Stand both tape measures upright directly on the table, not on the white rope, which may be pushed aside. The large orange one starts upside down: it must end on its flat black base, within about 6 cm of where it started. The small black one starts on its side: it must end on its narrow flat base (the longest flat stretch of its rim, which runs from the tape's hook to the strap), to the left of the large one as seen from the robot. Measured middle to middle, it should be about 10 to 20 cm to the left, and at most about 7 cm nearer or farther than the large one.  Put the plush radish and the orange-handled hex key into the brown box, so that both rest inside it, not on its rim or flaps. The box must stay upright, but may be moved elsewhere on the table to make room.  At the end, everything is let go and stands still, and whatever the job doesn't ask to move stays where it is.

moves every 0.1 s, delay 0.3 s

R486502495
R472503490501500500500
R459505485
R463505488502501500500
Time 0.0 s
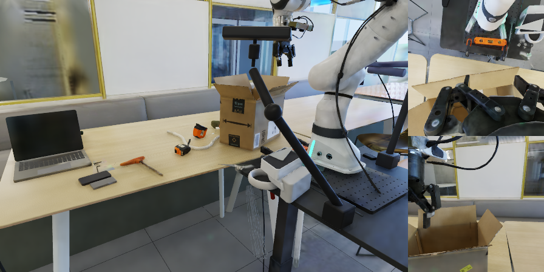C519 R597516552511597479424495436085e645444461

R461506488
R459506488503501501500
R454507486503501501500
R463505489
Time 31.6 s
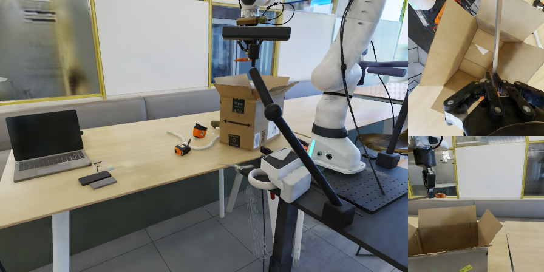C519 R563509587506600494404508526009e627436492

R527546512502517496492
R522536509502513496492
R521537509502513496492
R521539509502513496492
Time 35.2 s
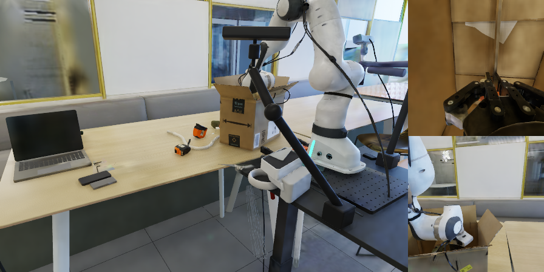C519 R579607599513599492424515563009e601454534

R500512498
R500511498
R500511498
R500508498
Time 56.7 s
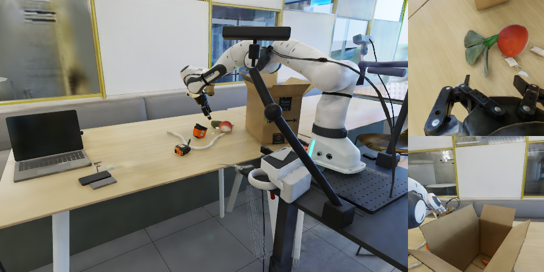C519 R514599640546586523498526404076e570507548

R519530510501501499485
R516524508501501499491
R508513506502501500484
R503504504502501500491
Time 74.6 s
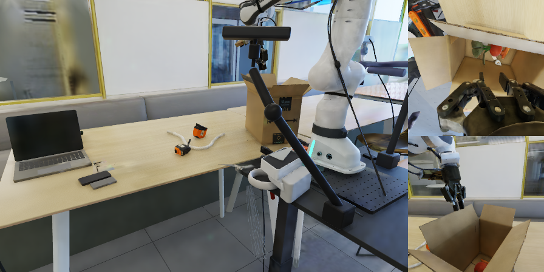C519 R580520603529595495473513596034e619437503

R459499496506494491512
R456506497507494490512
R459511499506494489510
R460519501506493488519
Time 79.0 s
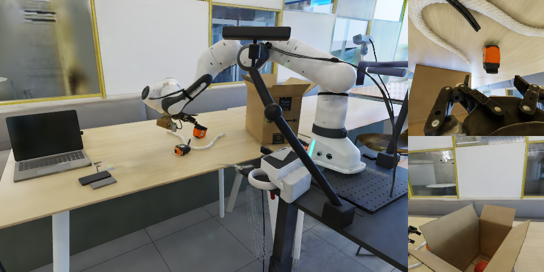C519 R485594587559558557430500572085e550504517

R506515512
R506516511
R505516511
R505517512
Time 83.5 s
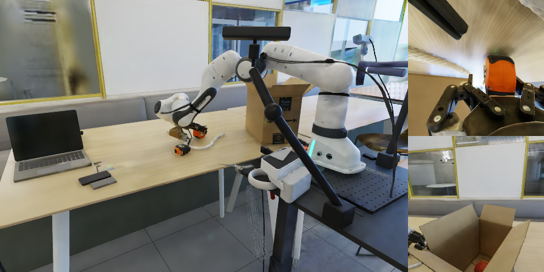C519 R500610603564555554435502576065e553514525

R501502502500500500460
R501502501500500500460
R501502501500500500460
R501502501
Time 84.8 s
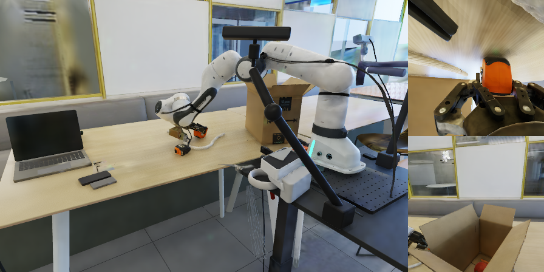C519 R500610606562555555433500575047e553512525

R506466513508484492490
R504472504506490494490
R501476498503495497490
R497478497503497498490
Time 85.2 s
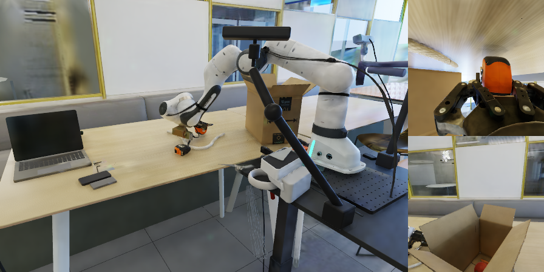C519 R502605613556547569422500563047e554505525

R495479499503497499490
R495480500503497499490
R496483500502498499490
R498488500
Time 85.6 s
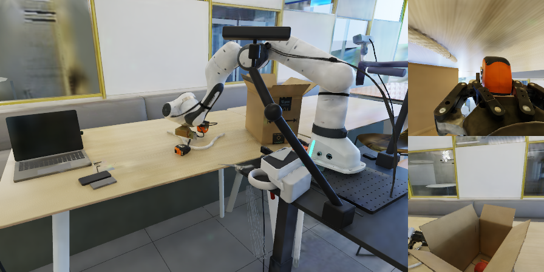C519 R503603613554545571420501561047e554501524

R499494500
hold
hold
R501502500
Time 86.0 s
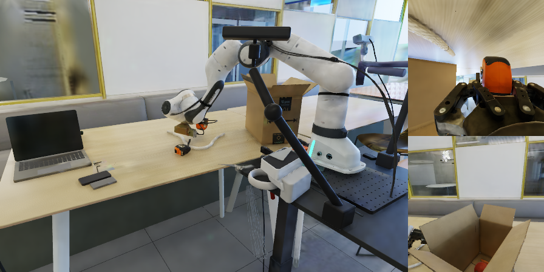C519 R502599612553544572419500559047e554498523

hold
hold
hold
R499501500489491483490
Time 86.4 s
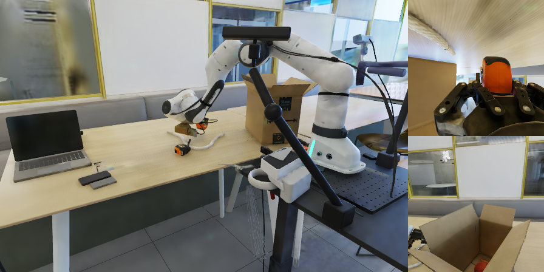C519 R502599612553544572419501559047e554498523

R500501501477481467490
R499501500467473454490
R499502499462470448490
R500503499460469446490
R501503500459469445490
R502503501459468444490
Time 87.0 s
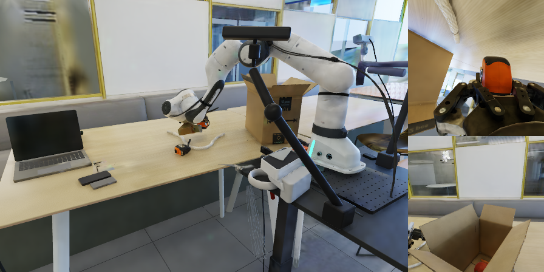C519 R502598613553542573417545534047e555498524

R502503501458468444490
R501503500458468444490
R501503499458468444490
R501502499458468444490
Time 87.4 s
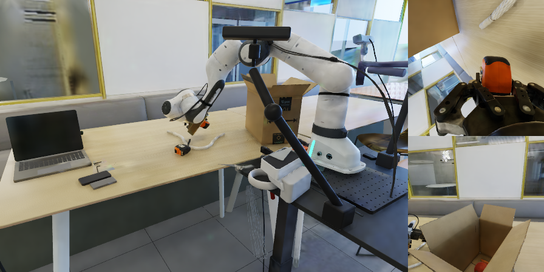C519 R502598613553542574455587483047e555498525

R500502500458468444490
R500502500459468444490
R500502501459468444490
R500502501459469444490
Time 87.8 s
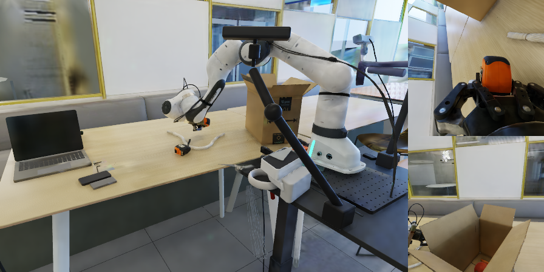C519 R502599612553542574519579442047e556498526

R500503501459469445490
R499508501470479461490
R498512502482488478490
R498516502491495491490
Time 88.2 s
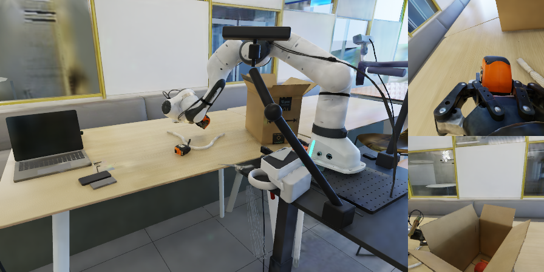C519 R503598612553542574572524435047e556498527

R497518502496499496490
R496517503
R495518503
R495517504
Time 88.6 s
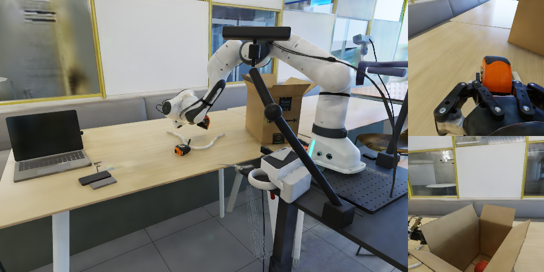C519 R503600611553542574581500442047e556499528

R495518503
R495518503
R494516503
R492515501
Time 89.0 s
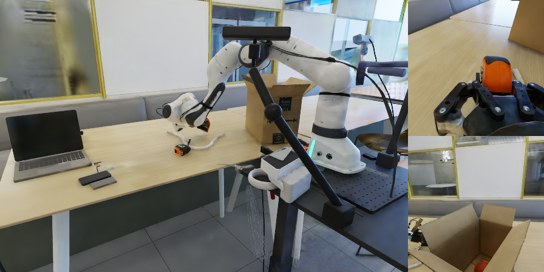C519 R503604612553542574581499442047e556502528

R490514498
R489514496
R489514494
R490514494
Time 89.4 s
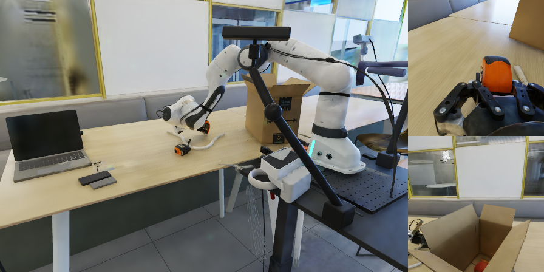C519 R503607611553542573581499442047e555505528

R490515494
R490518493
R490521492498501502490
R490523491498501502490
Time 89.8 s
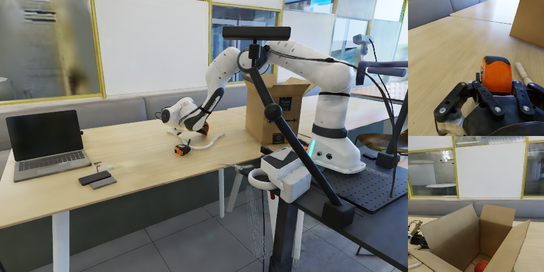C519 R502608610553541574582499442047e554507527

R491527491497501503490
R491530492496501503490
R492531493495501504490
R493535493494501504490
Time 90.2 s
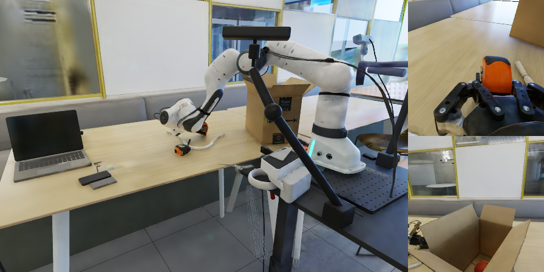C519 R500608609553540575582499442047e554509526

R493539492494501505490
R493540492494501505490
R493544492493501505490
R494547492492501506490
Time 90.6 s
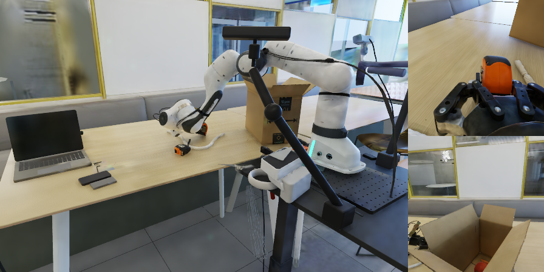C519 R500609609554539575581499442047e553510526

R495548493492501506490
R496550493492501506490
R497551495492502506490
R499550496492502506490
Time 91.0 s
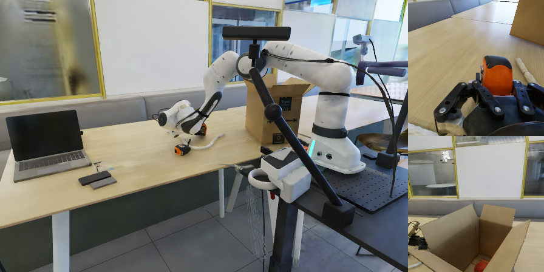C519 R498610607553539575582500442047e553512525

R499549496492502506490
R499552495491502506490
R499554495491502506490
R499558494490502507490
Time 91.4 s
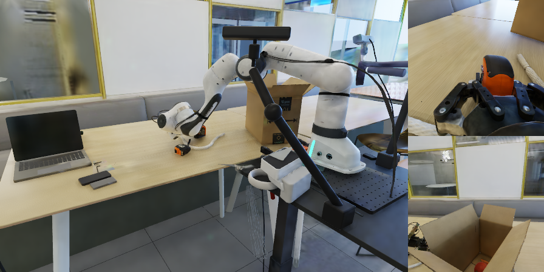C519 R497612607553540575582500442047e553514525

R499562493490502507490
R500500500500500500490
hold
hold
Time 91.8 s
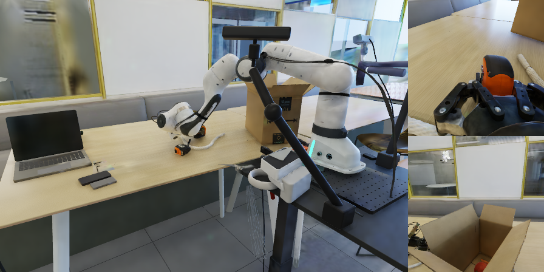C519 R497612607553540575582500442047e553515525

hold
hold
hold
hold
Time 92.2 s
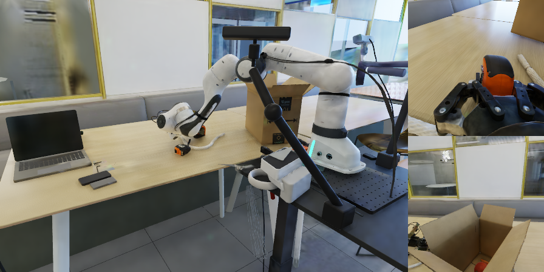C519 R497612607553539575582500443047e552515525

R500501500499501501538
R500501499499501501538
R499501499499500501538
R499503498499500501531
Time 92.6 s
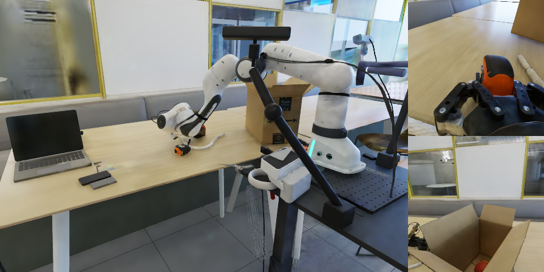C519 R497612608553539575582499442047e552515524

R500505498499500501523
R501506498499500500514
R501505499499500500506
R500504500
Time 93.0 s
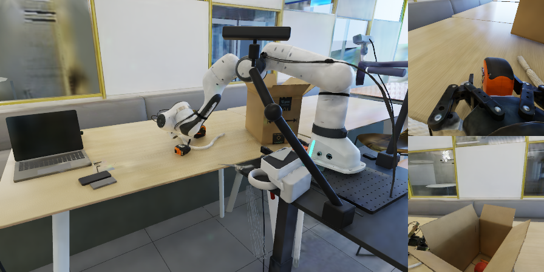C519 R497611608553539575582500442079e552515524

R500503501
R500502501
R500502501
hold
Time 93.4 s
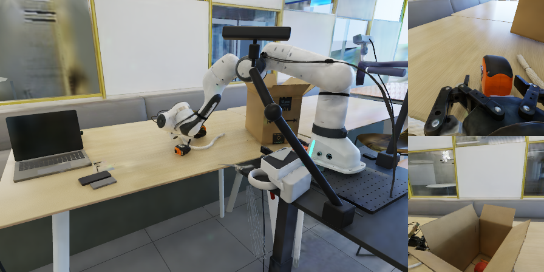C519 R497612607553540575582500442085e552514524

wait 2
R491490489
R483478477
R477469466499502502500
R475462459499504504500
R481464459497508509500
R488470462496512513500
R495478466495515516500
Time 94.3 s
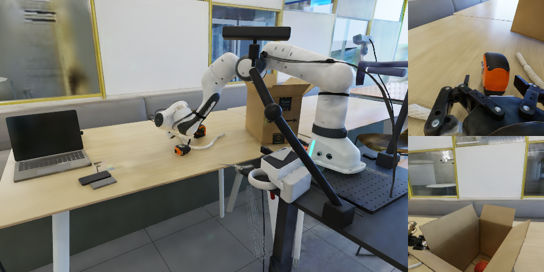C519 R492608601552542575582501442085e551512522

R500482468495517518500
R503486468495518519500
R503487468495518520500
R502487468495518520500
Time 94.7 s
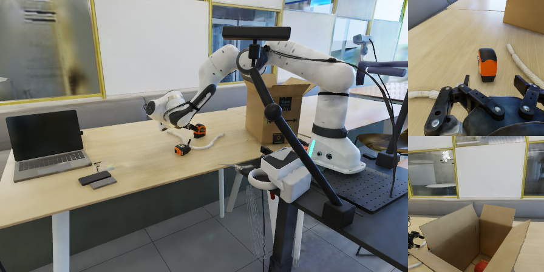C519 R486602590552554566575509434085e551506520

R500487468494518521500
R499488468494518520500
R499488469494518520500
R499489470495519520500
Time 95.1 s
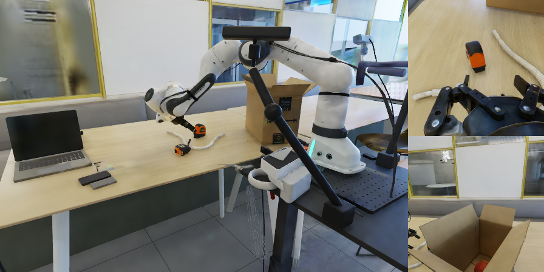C519 R484600581551568553559518421085e554499522

R500489470495519519500
R500489470495519519500
R500488470494519518500
R500488470494520518500
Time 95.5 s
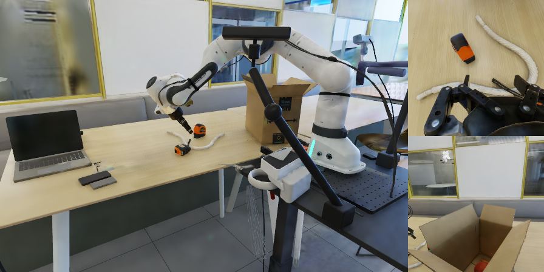C519 R481598573544581540539523411085e558491525

R500487470494520517500
R500487469494520517500
R499486468494520516500
R499485467494520516500
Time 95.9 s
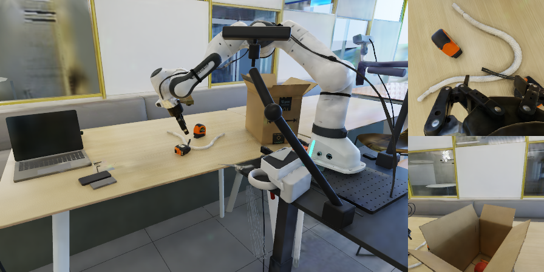C519 R478597565534590526517522404085e562484527

R499485466493520516500
R500484466493520515500
R500484466493520515500
R500485466493520514500
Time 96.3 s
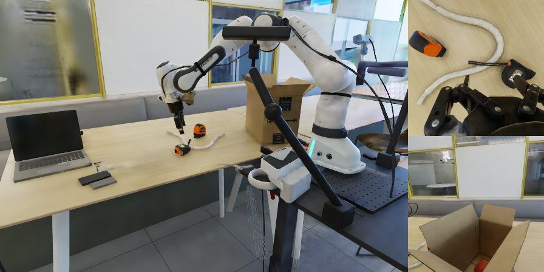C519 R474595556521597513494515401085e567477529

R500486466493520514500
R504489475496514509500
R507498483498509505500
R508505489499505502500
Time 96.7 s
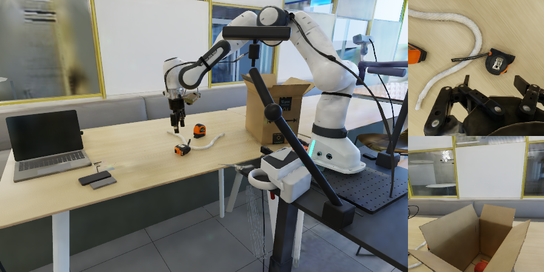C519 R471593547506600502472504404085e572472530

R507510491499503501500
R506511493
R504510496
R502510497
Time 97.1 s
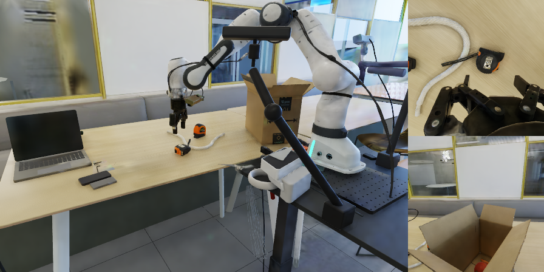C519 R471594544501600500465500406085e574470530

R500510497
R499511497500501501500
R499511497
R499508497
